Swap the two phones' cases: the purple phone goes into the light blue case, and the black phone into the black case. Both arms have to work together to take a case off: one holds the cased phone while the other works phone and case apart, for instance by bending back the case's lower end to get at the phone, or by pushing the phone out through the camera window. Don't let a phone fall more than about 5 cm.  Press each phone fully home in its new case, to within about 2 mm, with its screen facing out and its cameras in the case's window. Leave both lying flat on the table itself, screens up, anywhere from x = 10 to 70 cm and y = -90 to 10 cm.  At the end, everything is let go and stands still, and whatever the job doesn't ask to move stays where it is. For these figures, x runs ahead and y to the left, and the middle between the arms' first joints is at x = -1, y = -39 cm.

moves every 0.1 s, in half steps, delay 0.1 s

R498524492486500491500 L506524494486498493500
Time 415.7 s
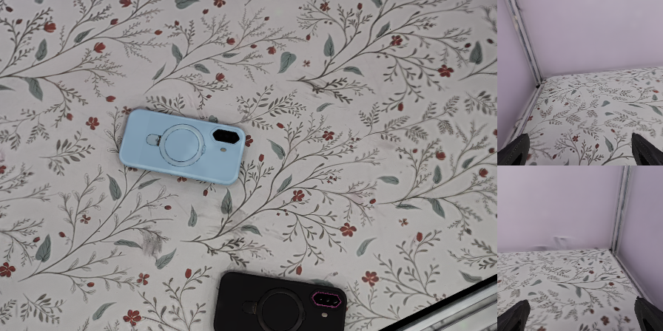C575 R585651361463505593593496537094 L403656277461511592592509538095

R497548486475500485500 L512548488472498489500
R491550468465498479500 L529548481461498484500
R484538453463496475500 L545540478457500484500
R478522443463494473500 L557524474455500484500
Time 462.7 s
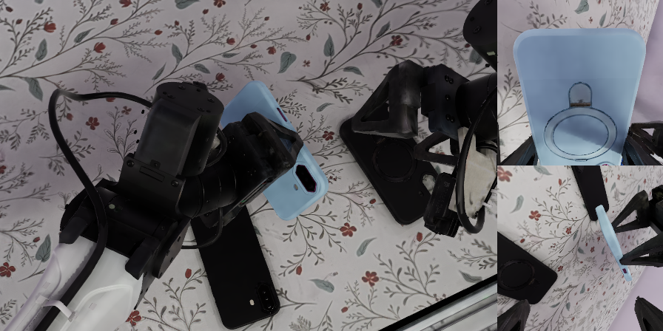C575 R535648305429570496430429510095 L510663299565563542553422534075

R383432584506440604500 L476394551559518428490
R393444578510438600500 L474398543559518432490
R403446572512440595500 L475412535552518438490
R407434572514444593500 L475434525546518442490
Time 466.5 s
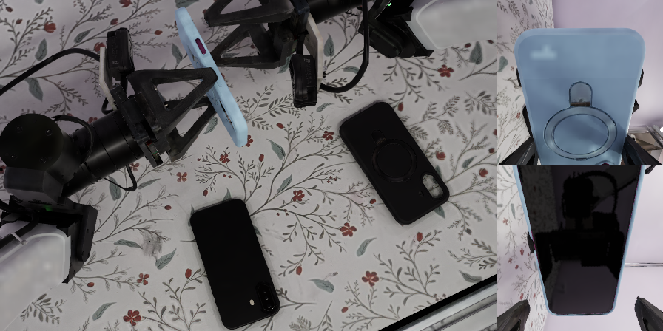C575 R491652326410499456503400497095 L495652313586499550499400498075

R485500471500500498500
R493498482
R496500488
R500500492
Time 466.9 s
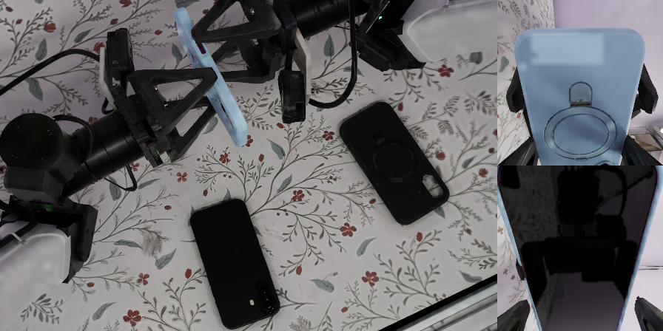C575 R489652323410499456503400497095 L495652313586499551499400499075

R500500494
R502500492
R502500492
R502500492
R502498492
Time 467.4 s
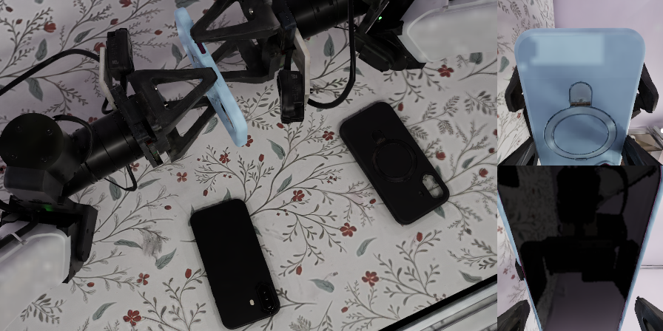C575 R489653323410499457502400497095 L495652313586499551499400499075

R502498494
R504496494
R504494496
R504492498
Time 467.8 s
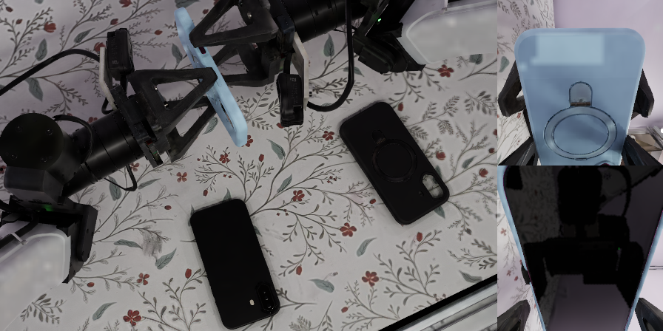C575 R489654322410500456501400498095 L495652313586499551499400499075

R502486498
R500484500
R500486500
R500490500
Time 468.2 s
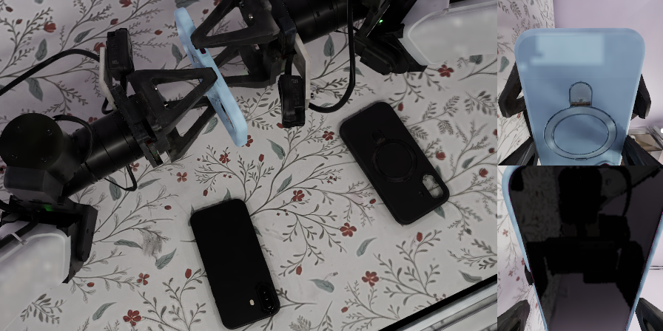C575 R489653322410500456501400498095 L495652313586499551499400499075

R500494500
hold
hold
hold
R500500500500498502460
